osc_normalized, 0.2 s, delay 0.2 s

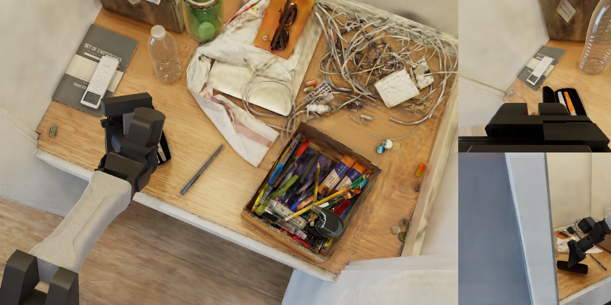R 494 166 71, 36 74 -58, 66 -63 -40, 0. Camera 360 -186 1007, 23 11 -97, 45 -89 0

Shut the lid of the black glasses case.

[0.002, 0.002, 0.005, 0.000, 0.000, 0.000, 1.00]
